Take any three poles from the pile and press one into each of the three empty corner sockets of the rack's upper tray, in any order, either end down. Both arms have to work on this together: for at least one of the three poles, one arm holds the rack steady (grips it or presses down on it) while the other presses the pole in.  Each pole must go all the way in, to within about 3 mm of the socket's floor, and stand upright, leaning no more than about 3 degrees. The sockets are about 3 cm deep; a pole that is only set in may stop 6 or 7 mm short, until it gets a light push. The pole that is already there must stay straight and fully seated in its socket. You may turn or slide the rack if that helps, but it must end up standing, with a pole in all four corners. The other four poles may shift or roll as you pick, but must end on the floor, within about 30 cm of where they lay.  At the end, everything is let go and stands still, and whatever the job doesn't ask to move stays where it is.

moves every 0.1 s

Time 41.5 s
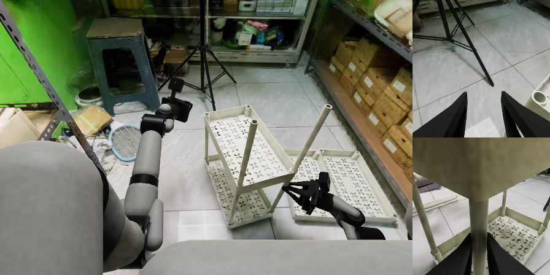C546 R567651340412508546547500588014e596602243 L482620408538538584591500459036e468600279

L476516498495493502500
L481517495494494502500
L476522492493492502500
L470526490492490502500
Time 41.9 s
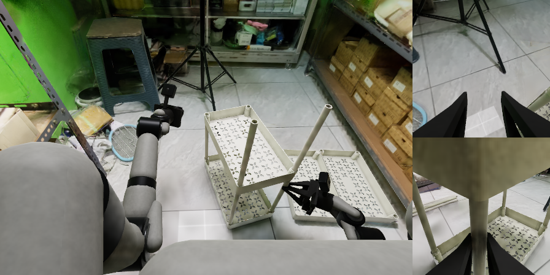C546 R567651340412508546547500588014e596602243 L475626407529545584594500467036e467600279

L479519493494494502500
L482519491493495502500
L479523488492493502500
L474526485491491502500
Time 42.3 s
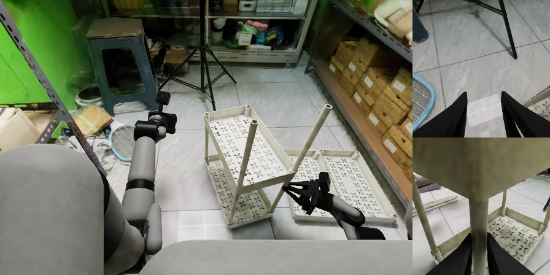C546 R567651340412508546547500588014e596602243 L466635402519555581597499478036e467601277

L482520489493494501500
L485520487493495501500
L481523484491494501500
L477528480489492501500
